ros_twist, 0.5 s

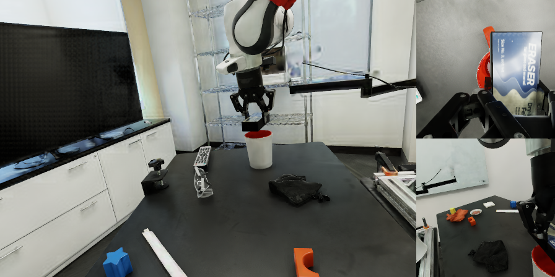R 381 -354 158, -6 -16 -99, -95 32 0, 51. Camera 371 417 344, 21 -94 -28, -97 -18 -15

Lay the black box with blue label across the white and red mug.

twist: {linear: {x: -0.002, y: -0.008, z: -0.022}, angular: {x: 0.00, y: 0.00, z: 0.00}}
gripper: {position: 0.012}
